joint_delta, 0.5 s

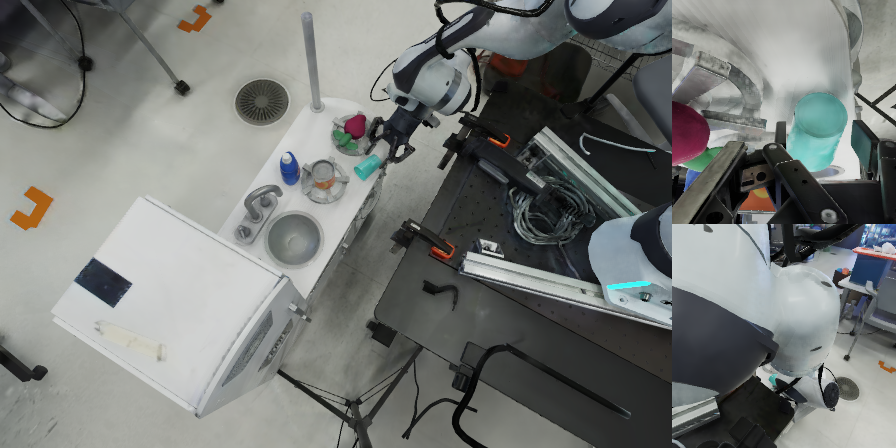R joints -47 93 24 -79 26 148 -143, 524 -81 35, 18 67 -72, -97 25 -1, 52. Camera 355 393 1060, 15 -24 -96, -84 -53 0

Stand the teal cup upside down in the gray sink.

R500534499541515476491501
